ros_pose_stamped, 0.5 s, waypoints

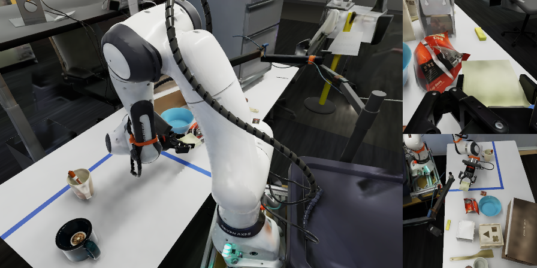R 348 255 111, 69 -60 -41, -64 -77 4, 77. Camera -412 -4 797, 75 20 -63, 26 -97 0
pose: {position: {x: 0.3481, y: 0.2554, z: 0.1110}, orientation: {x: 0.792, y: -0.276, z: 0.506, w: 0.202}}
gripper: {position: 0.0774}

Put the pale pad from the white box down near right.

pose: {position: {x: 0.2115, y: 0.2593, z: 0.0442}, orientation: {x: 0.804, y: -0.263, z: 0.507, w: 0.166}}
gripper: {position: 0.0373}
